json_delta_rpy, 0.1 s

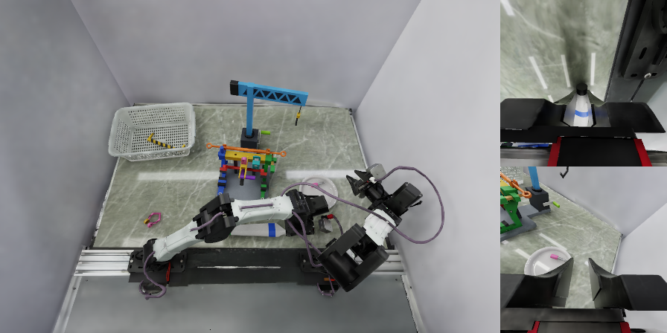R 274 -396 174, 89 44 -12, 46 -84 28, 33. L 107 -180 19, -9 -23 -97, -100 2 9, 22. Camera -150 -2 952, 50 -2 -86, 0 -100 2

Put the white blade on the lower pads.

{"left": {"grip": 0.00}}
